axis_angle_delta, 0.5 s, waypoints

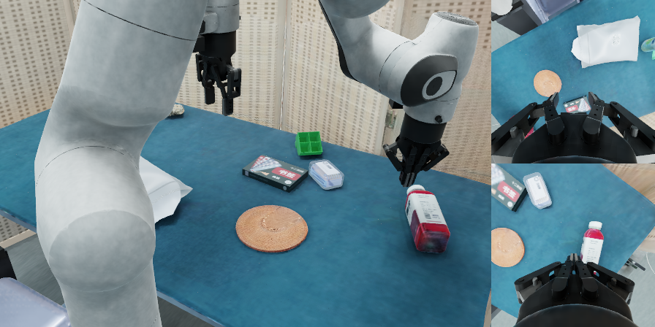R 582 -466 131, 9 8 -99, 57 -82 -1, 1. L 449 -89 253, 0 0 -100, 37 93 0, 62. Camera -247 -615 622, 72 47 -51, 55 -84 0

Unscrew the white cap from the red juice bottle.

right position: 3.3 -3.1 -1.2; rotation: -0.50 0.76 -0.40 15.1; gripper: 6.3
left gripper: 6.2
